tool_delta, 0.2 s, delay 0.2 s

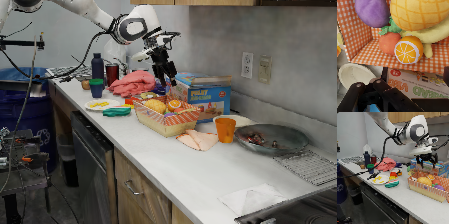R 5 338 1433, 32 95 -8, -51 24 83, 79. Camera 508, 0 30 95, 100 0 0

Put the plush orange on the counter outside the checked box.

R493502508498500499499
